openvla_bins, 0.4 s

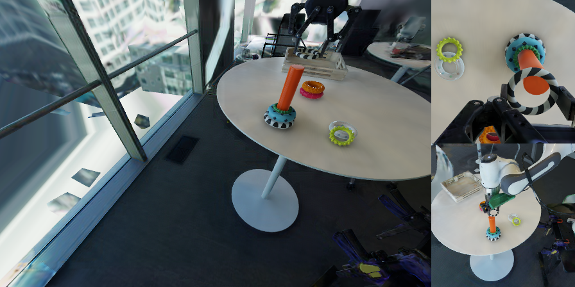R 245 -241 434, 1 69 72, -88 -33 33, 60. Camera 378, 1 -69 -72

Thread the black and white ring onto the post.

128 131 131 128 128 128 59
